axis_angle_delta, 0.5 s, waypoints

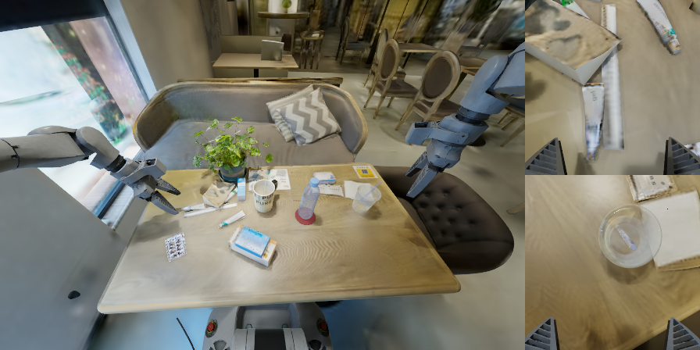R 472 -489 233, 0 0 -100, 88 -48 0, 94. L 498 368 97, 10 -39 -92, -97 -23 -1, 88. Base. Camera 58 23 685, 71 0 -70, -1 -100 0

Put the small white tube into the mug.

right gripper: 9.6
left position: 1.6 3.6 -0.6; rotation: -0.52 -0.07 0.85 5.5; gripper: 9.0
base: 0.0 0.0 0.0
